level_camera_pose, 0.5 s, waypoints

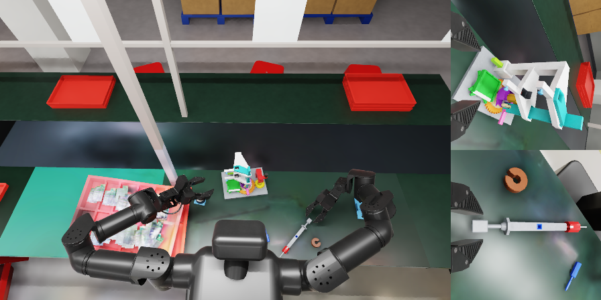R 416 1276 390, -32 88 -34, -72 0 70, 36. L -111 1146 514, 67 53 53, 62 1 -79, 69. Camera 1319, -2 85 53, 100 2 0
R604819347468588466428500570036 L472786379567553553562501421069

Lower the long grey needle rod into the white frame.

R602824345467588466429500570031 L472786378567553553562501421069
